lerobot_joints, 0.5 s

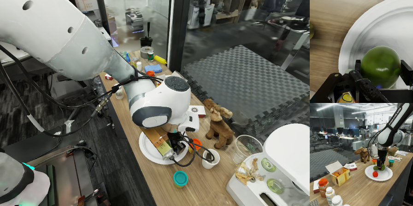R joints -4 21 -5 -127 3 148 -22, 545 -95 36, -1 -1 -100, -16 99 0, 57. Camera 342 -364 644, 31 62 -72, 89 -45 0
{"j1.pos": -4.4, "j2.pos": 20.9, "j3.pos": -5.4, "j4.pos": -127.0, "j5.pos": 2.7, "j6.pos": 148.0, "j7.pos": -22.4, "grip.pos": 69}

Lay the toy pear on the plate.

{"j1.pos": -4.3, "j2.pos": 20.8, "j3.pos": -5.6, "j4.pos": -127.3, "j5.pos": 3.2, "j6.pos": 148.4, "j7.pos": -23.6, "grip.pos": 20}
